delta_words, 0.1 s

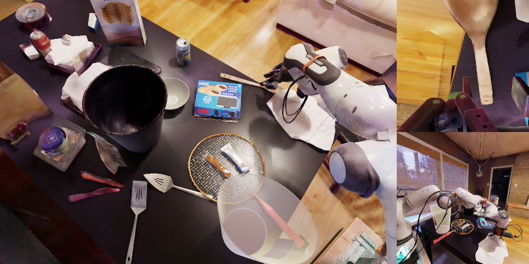R 292 891 716, -52 78 34, -48 6 -87, 44. Camera 959, 0 89 46, 100 0 0

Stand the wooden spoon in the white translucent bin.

R right 2 down 9 away 14 tipaway 1 cw 1 tipleft 2 close 1
